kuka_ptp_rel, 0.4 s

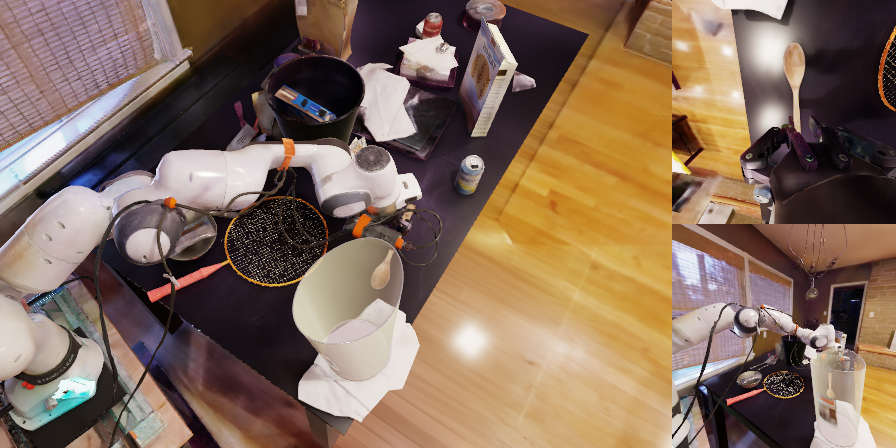R joints -7 62 -24 -58 26 129 -47, 784 -291 110, 20 -8 -98, -29 95 -14, 34. Camera 236 -654 1174, 37 38 -85, 72 -69 0

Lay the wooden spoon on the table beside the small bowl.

PTP_REL {A1 -0.81, A2 3.67, A3 1.37, A4 0.27, A5 -0.05, A6 5.37, A7 -5.38}
GRIP(34.4)
